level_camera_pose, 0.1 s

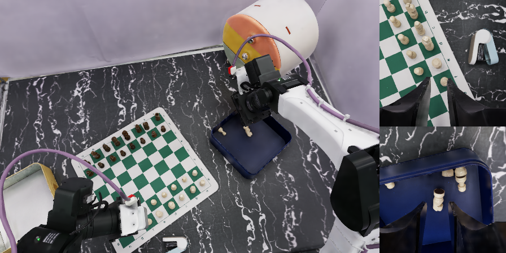R 179 693 327, -16 94 31, 89 0 46, 29. L -113 651 39, 82 55 17, 19 2 -98, 21. Camera 754, 0 92 40, 100 0 0
R545673332484594531589500546029 L472663260582555517519502402021

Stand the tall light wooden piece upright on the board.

R545675332485594532591500541030 L472663260582556516518502402024
